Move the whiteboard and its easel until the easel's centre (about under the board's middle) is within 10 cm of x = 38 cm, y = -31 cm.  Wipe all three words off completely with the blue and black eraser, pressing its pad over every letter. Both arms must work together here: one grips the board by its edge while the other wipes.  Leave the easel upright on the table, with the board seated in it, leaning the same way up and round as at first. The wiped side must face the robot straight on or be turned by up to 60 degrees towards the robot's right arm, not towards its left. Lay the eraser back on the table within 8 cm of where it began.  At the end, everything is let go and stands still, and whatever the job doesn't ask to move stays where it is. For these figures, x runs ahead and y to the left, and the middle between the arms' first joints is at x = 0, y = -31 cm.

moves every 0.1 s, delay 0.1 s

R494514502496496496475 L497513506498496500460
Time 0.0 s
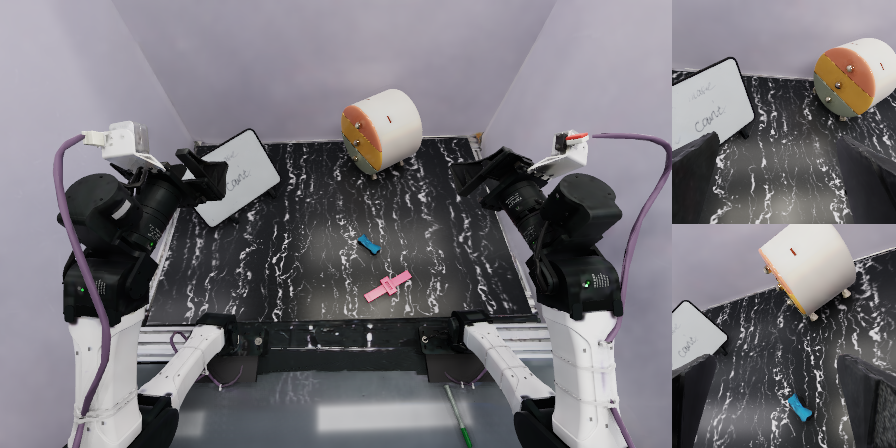C560 R565605344488507599589546508088 L437599343516507598596474486088

R487528503492492492475 L495526511495493501460
R486531503491492491483 L494528513495492501467
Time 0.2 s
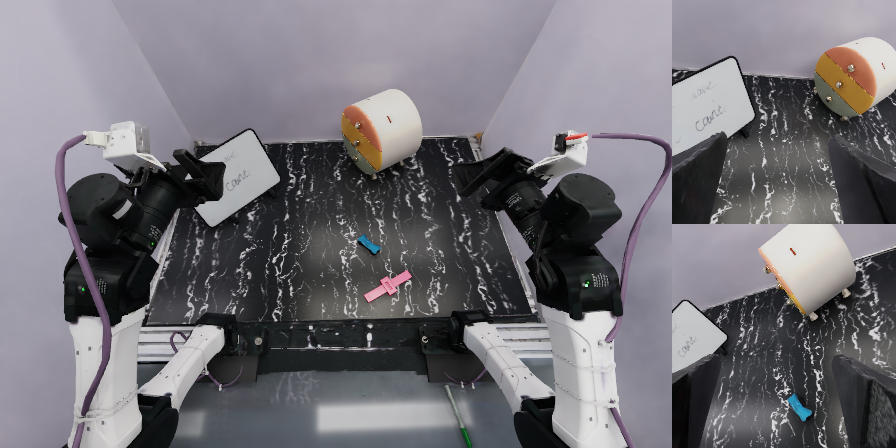C560 R565607344487509599589545508064 L437603344515510598596475488049

R482538504489489488500 L491528514496489501493
R482539503488489487500 L488524515498487501495
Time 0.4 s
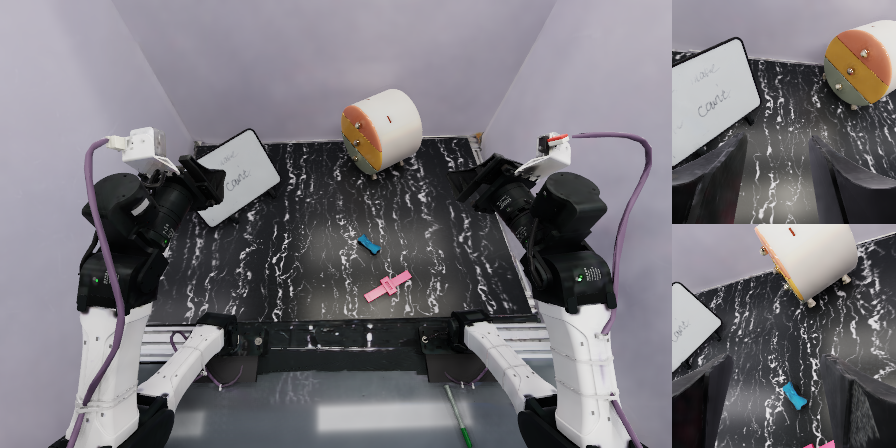C560 R562613345482516597590542510063 L436609346511516598597476493043

R485533502491490488500 L490520513499488500500
R484536502490489487500 L489521514499487500500
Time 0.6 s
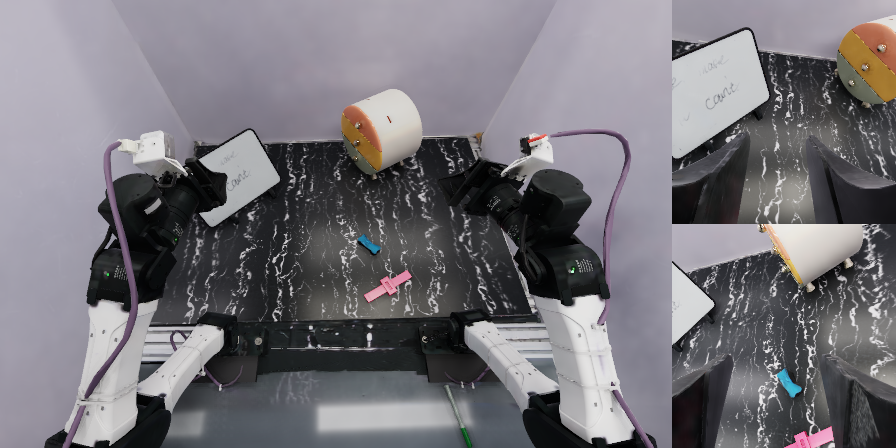C560 R559617346479522595592538512063 L436613348508519598597477497042

R484538502490488486500 L488522516500486499500
R486532501492489488500 L489519515500488499500
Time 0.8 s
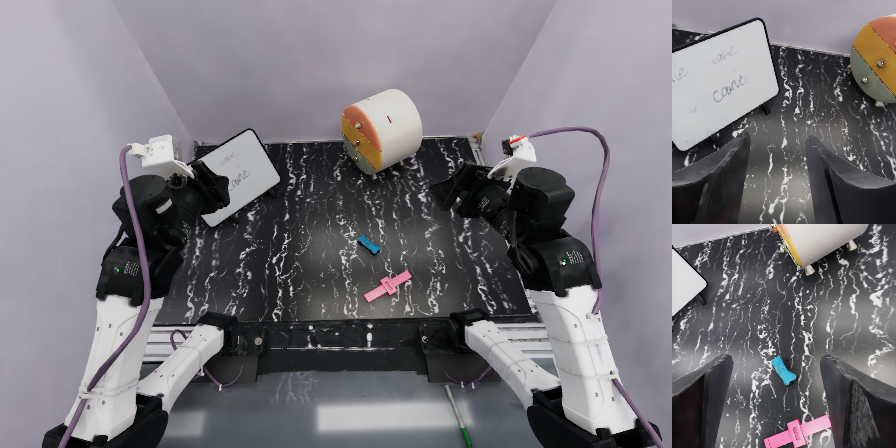C560 R556624346475530592593533515063 L434619350501522598597478504042

R485536501490489487500 L489523517499487499500
R484537501490488486500 L489523518499486500500
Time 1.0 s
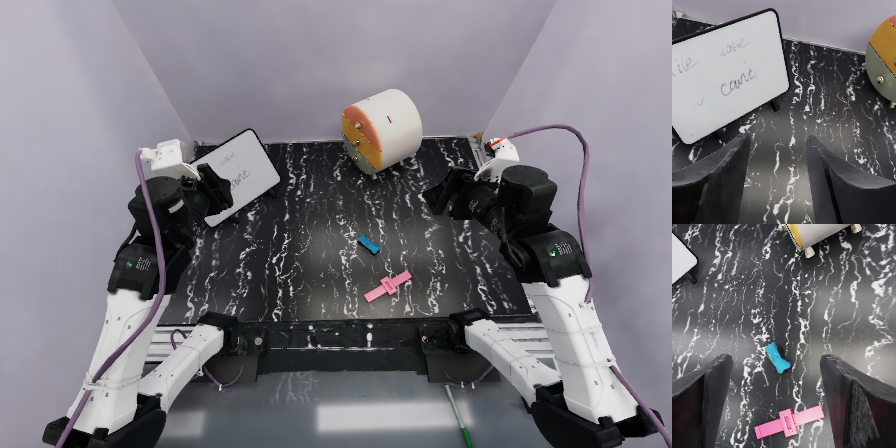C560 R554630347472537589594529517063 L433624352496525597597479509042

R485531500492489488500 L492520516499488499500
R485534501491488487500 L491524517498487500500
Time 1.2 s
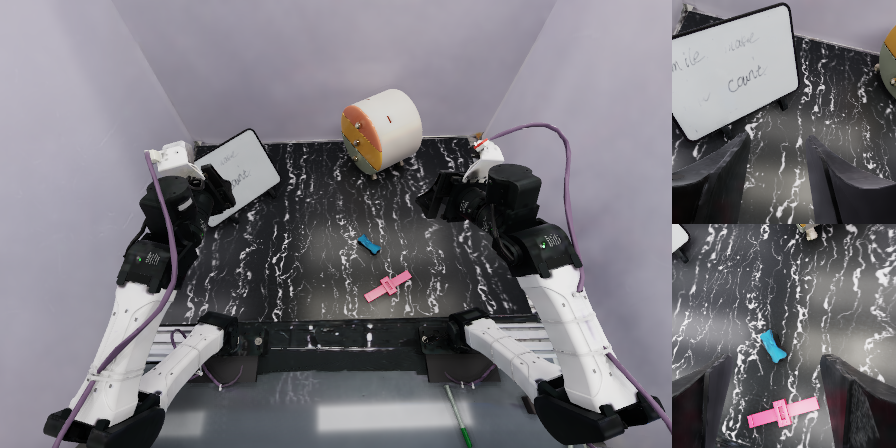C560 R551636347469544584594525522063 L432629354491528596597481515042

R485537501490488487500 L489525518499487499500
R487531500492489489500 L491521515500488499500
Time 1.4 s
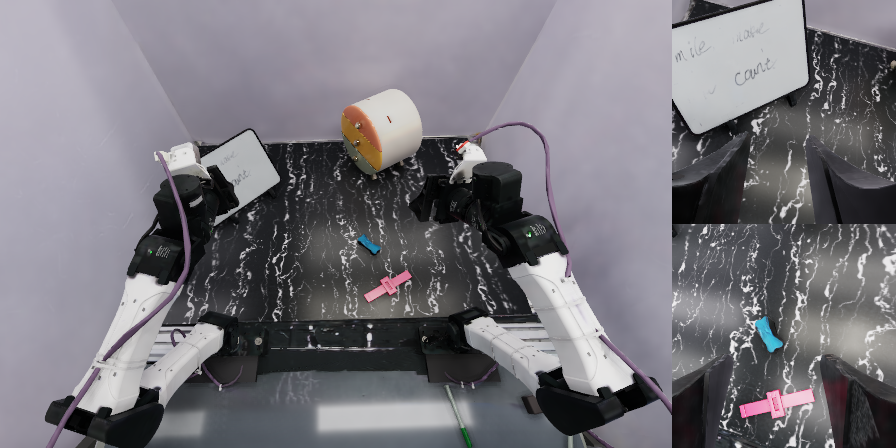C560 R549642348468551580594521525063 L431634356486530594596482520042

R485534499491489488500 L490524516499487499500
R485536500491488487500 L490523517499487499500
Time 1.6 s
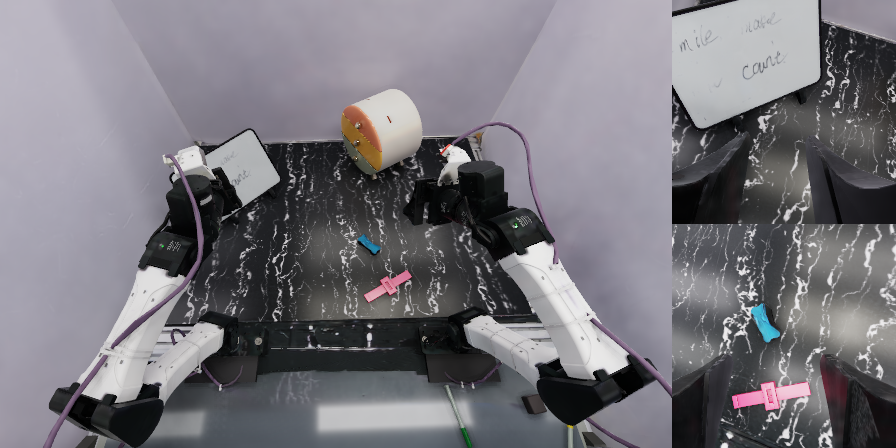C560 R547646349467556576594519528063 L430638358482533593596483524042

R486530500492489489500 L492519515500488499500
R487535501491489487500 L491524515499487500500
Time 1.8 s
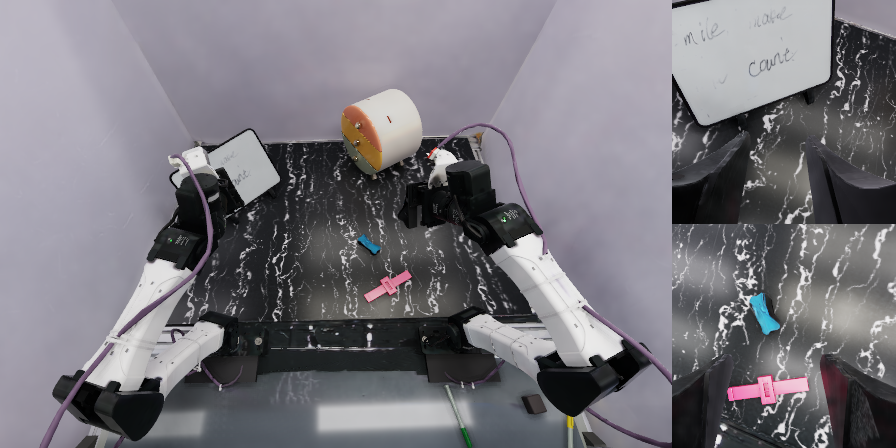C560 R543653349465563569593515534063 L429644361476537590594485531042

R487536501491488487500 L491526516499487500500
R487530500492489489500 L491521513501488500500
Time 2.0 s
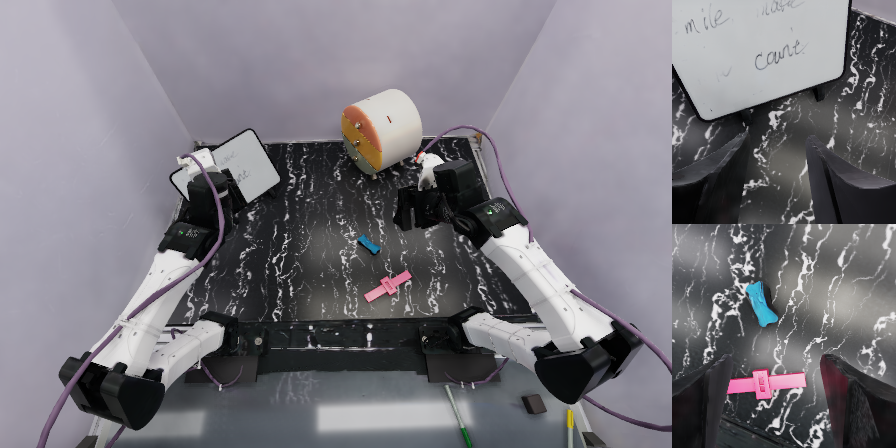C560 R541658349465568564592512537063 L428649363471540587593488536042

R487534501491489488500 L491523515500487500500
R487534501491488487500 L490525516500486500500
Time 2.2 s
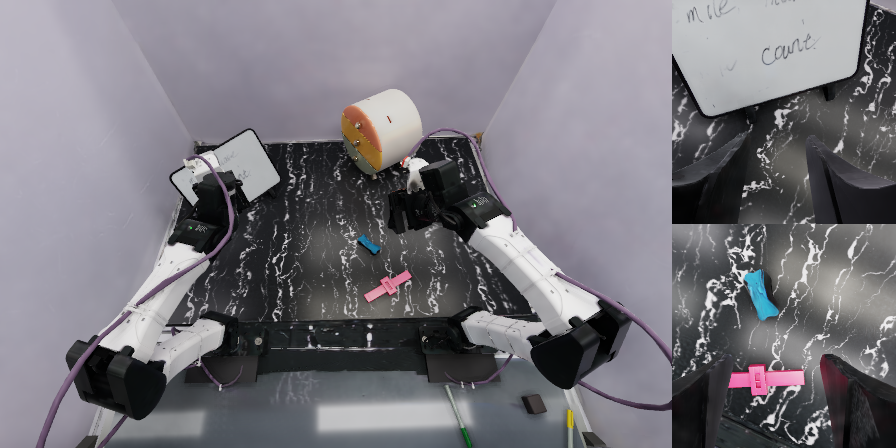C560 R540663349465573559591510541063 L427653364468541585591489539042

R488528500493489489500 L491521514500487500500
R487530501492488488500 L491526514499487500500
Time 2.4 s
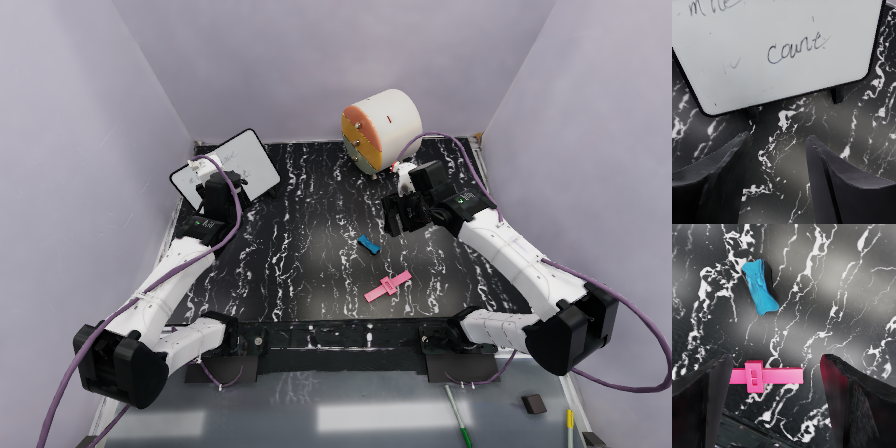C560 R537672349467580550588507546063 L426659368462544582589492545042

R486528503492488488500 L490526514499486500500
R487522504494489490500 L490521513500487500500
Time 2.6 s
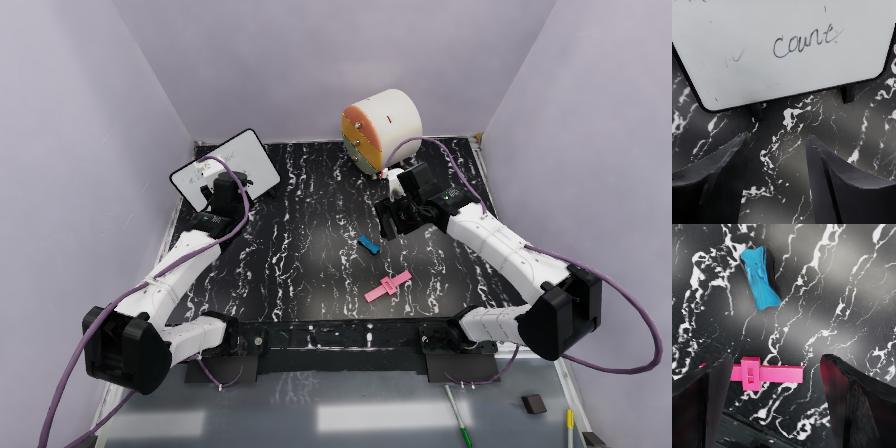C560 R535677349469584544586505550063 L426664369459546579587493550042

R485523505494488489500 L489525513499487501500
R486518505495489490500 L489522512500487501500
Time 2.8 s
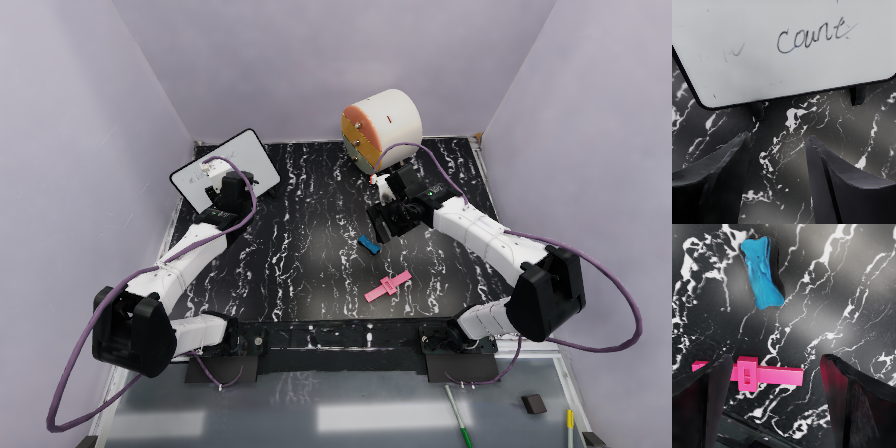C560 R534683348472588537584504554063 L425669371455549575585496553042

R485516506495489491500 L490520513501487501500
R490510505497492493500 L491512509502490501500
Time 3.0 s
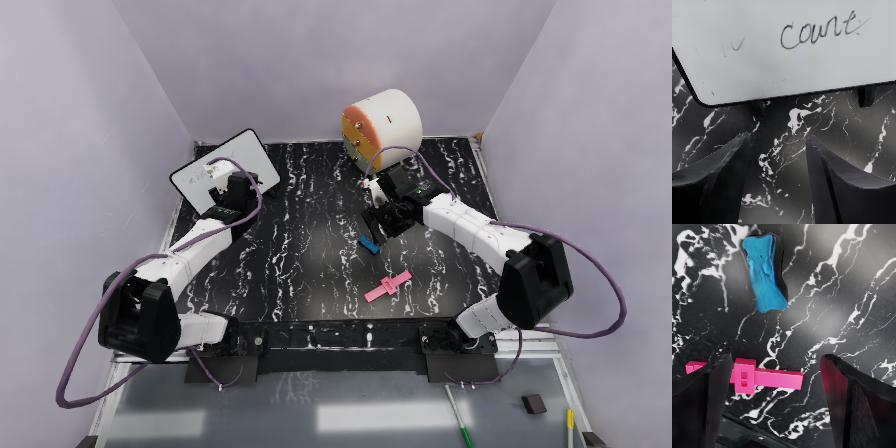C560 R531688349474591532581503558063 L425675373452550572582498557042

R493507503498493494500 L491506509503490501500
R494504503499493495500 L491501509504491500500
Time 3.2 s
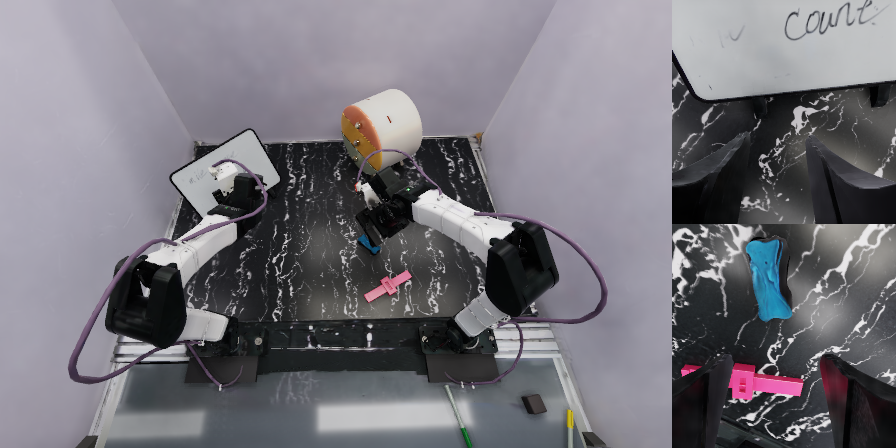C560 R530691349476593529580502560063 L424677373450551570581499559042

R492504504498493495500 L491503510503491501500
R493505503498493495500 L491501510503491501500
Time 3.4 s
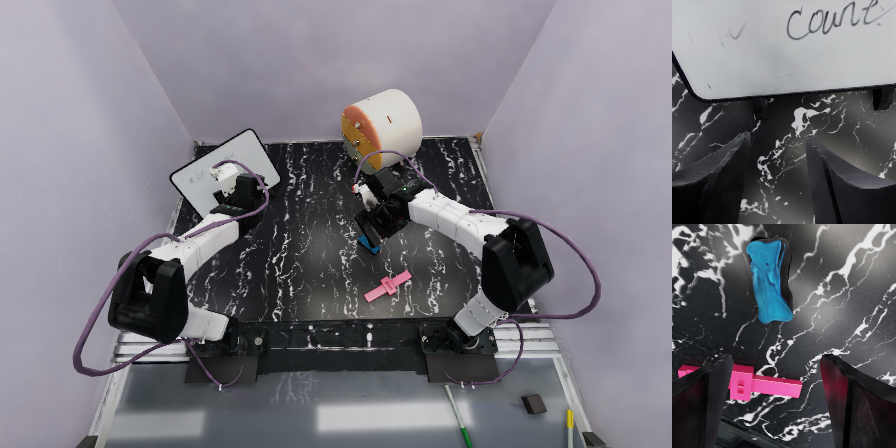C560 R530692349476593527579502562063 L424680374448552568580500560042

R494503502498494495500 L492496510504492501500
R495501501499494496500 L492494510505492501500
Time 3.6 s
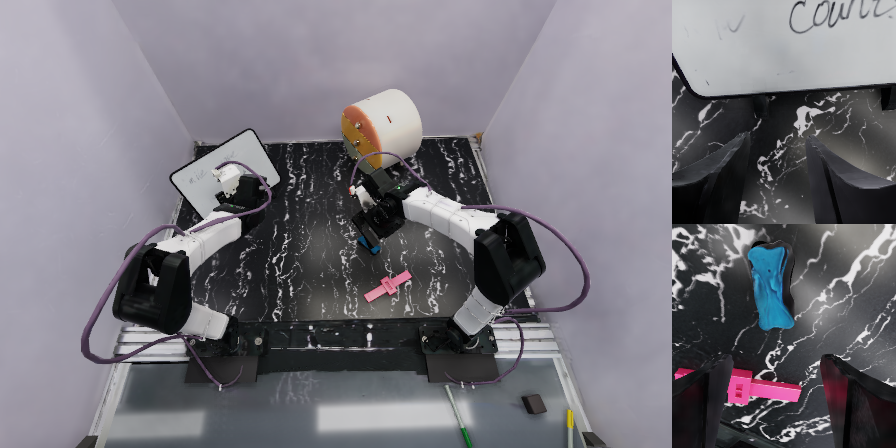C560 R529695350478595524577502564063 L424682375447553566578502562042

R494500502499495496500 L492494509505492501500
R495501502499495496500 L491495508504492501500
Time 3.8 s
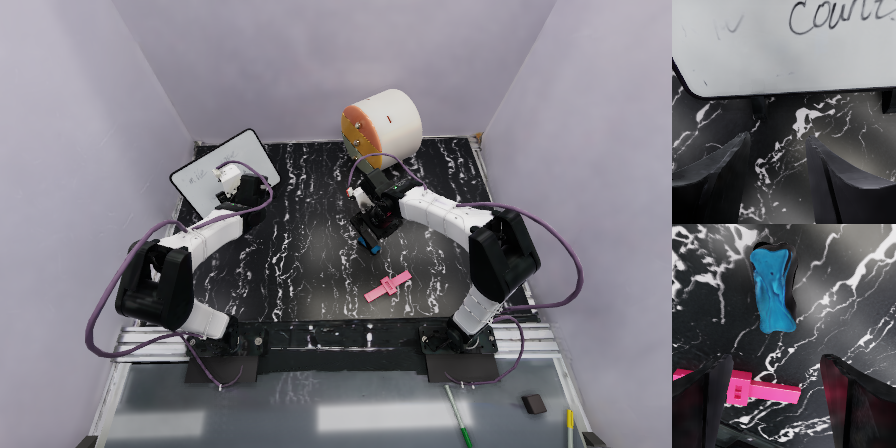C560 R528696350479595523576501565063 L424683375446553565578502563042

R495501502499495496500 L491495508504493501500
R497498501500496497500 L492492507504494501500
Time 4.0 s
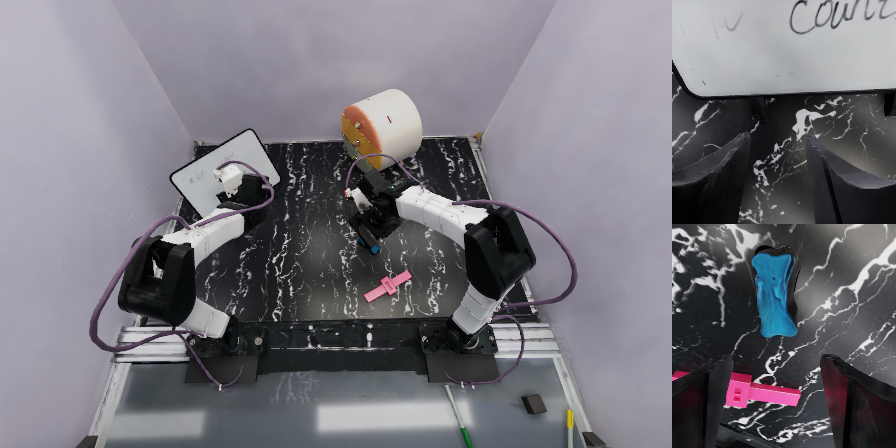C560 R527697350479595522575501566063 L423684376445553564577502564042

R498495501500497497500 L492491506504494501500
R498492501501497498500 L493489505505495501500
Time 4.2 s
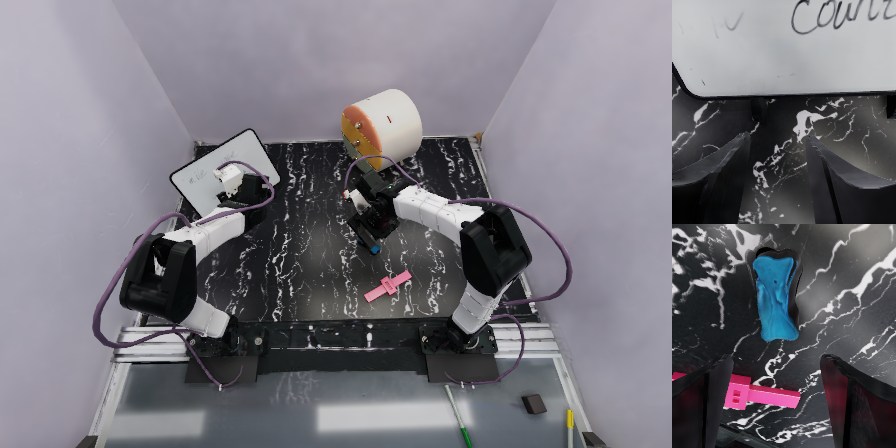C560 R527698350480596520575501566063 L423685376444553564576502565042

R498492501501498498500 L493489505505495501500
R499493500501498498500 L493490504504495501500
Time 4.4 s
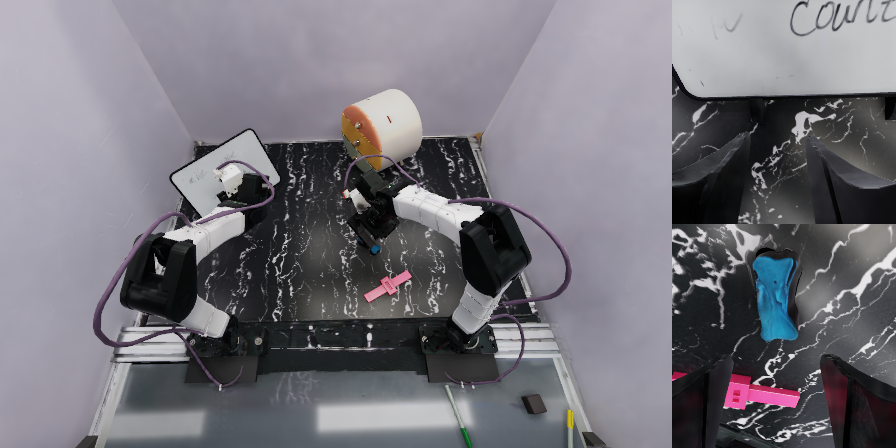C560 R527697350480596520575501566063 L423684376444553564576502565042

R499494500501498498500 L493490504504495501500
R499494500 L494491503504496501500
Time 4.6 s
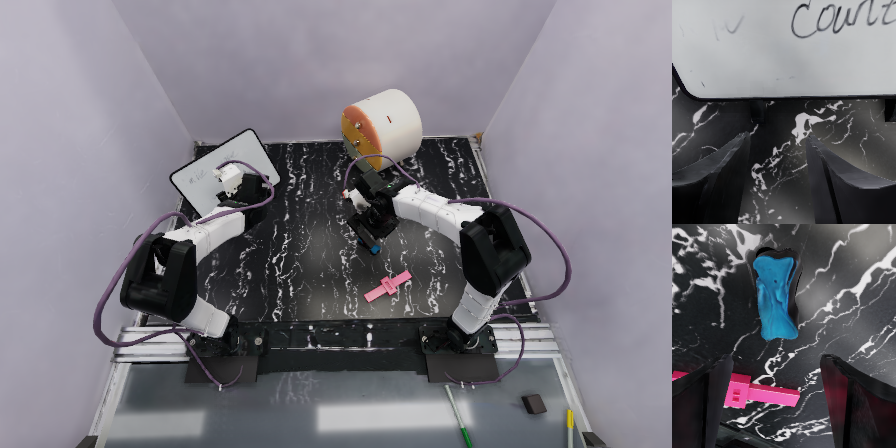C560 R527697350481596521574501567063 L423684377444552564575501566042

R500497500 L496494502502497501500
L498498500
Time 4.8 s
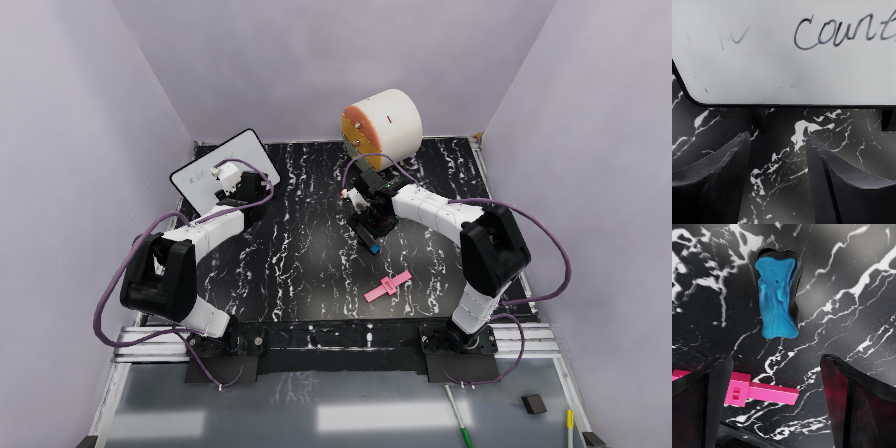C560 R527696350481596521574500568063 L422682377442551563574500568042

hold
hold
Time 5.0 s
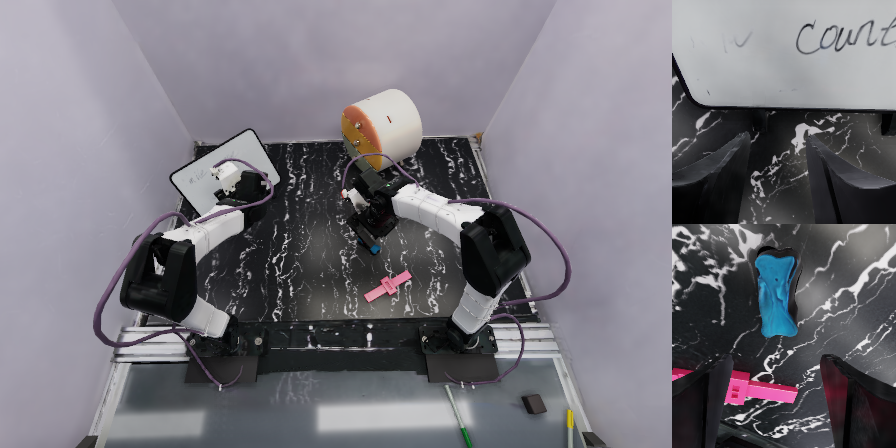C560 R527696350482596521573499568063 L421682377441550563573499568042

hold
hold
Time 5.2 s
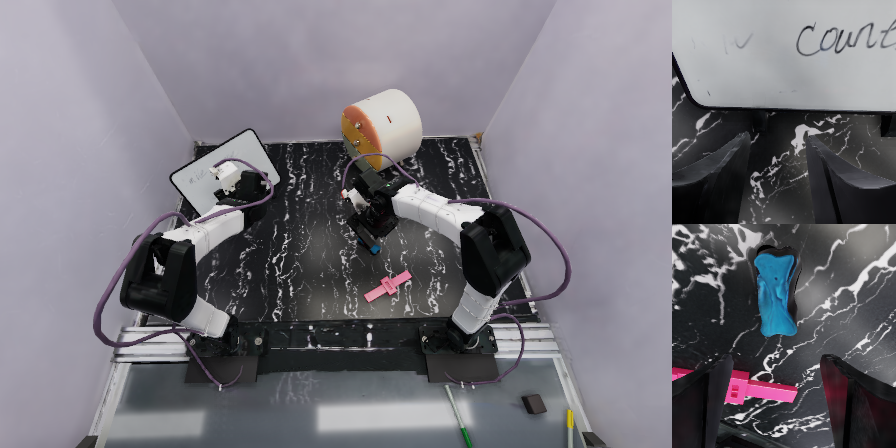C560 R527696350482596521573499568063 L421682377441550563573499568042

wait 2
R498509503500499501495 L495515496494501496500
R497519505500498501495 L490529492490501491500
R497523506500497501492 L490533491489501490500
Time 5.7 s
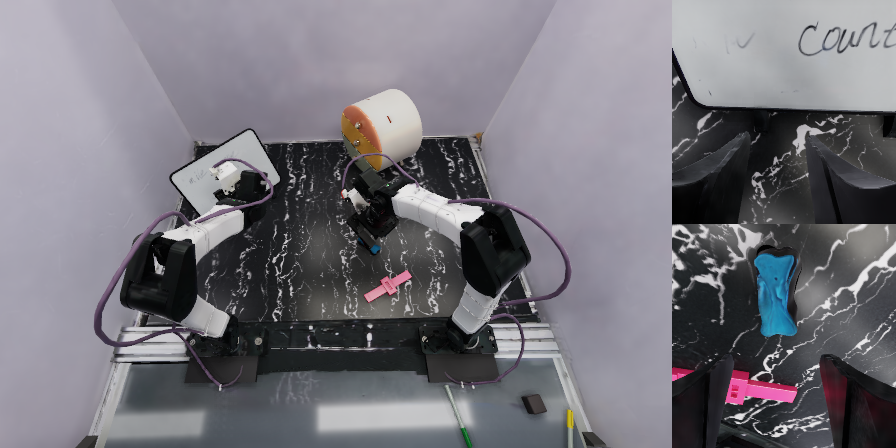C560 R527697351482596521573499568059 L419683377440552561572500570042

R497527505500497500495 L492541489487503487500
R499528503 L497544488486505485500
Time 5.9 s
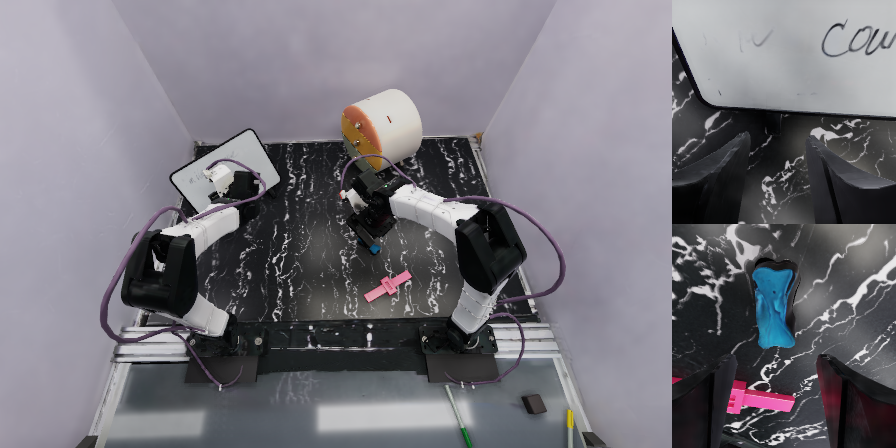C560 R526700352481596521572499569055 L416687376442557558570501571042

R499524502 L499541488487505486500
R499522501 L499541489488505488500
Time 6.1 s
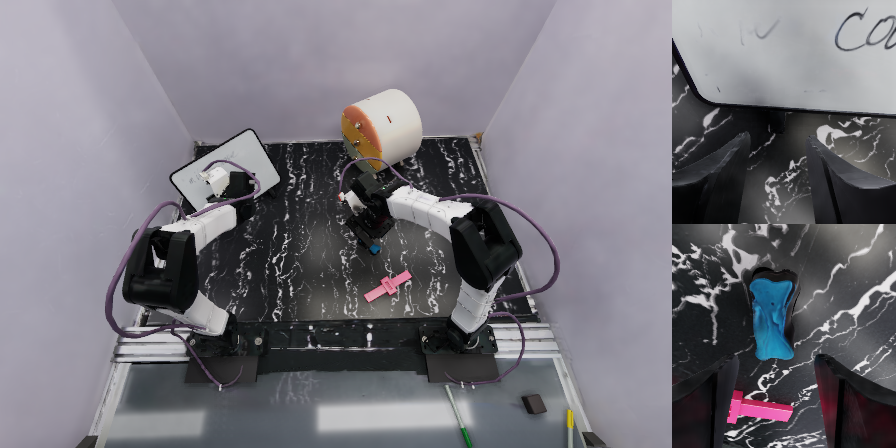C560 R526703352481596521571499570055 L413692376445563554570500571042

R499520501 L503537492490505490500
R500518500 L502534494492505492500
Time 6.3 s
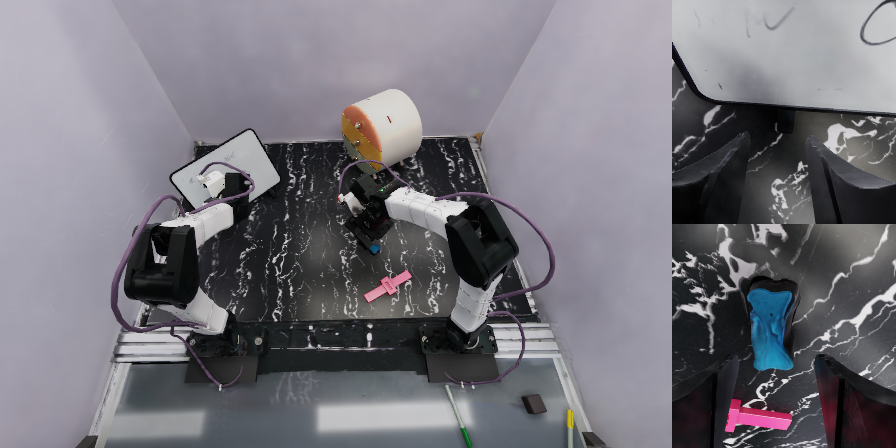C560 R525704353481596521571498570055 L412697375448568551570500571042

R501517498 L503527495494505494500
R501516497 L503521498497505495500
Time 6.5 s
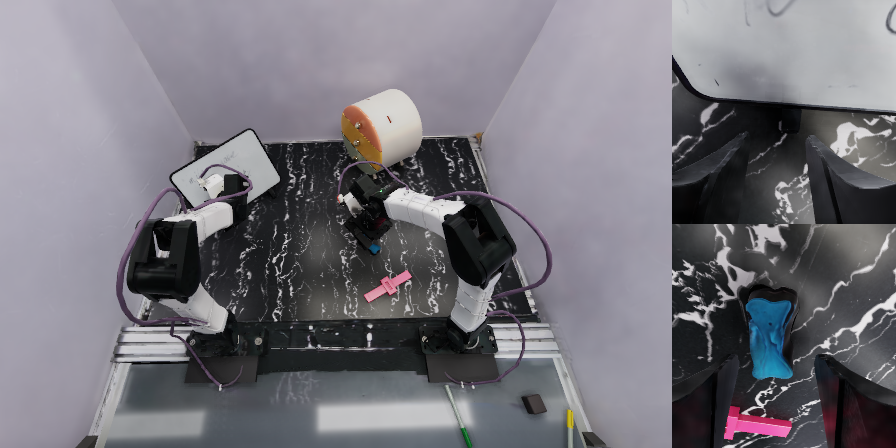C560 R525706354481596521571498570055 L411701374449571549570501571042

R501515497 L503517500498505496500
R501515497 L503517501499505497500
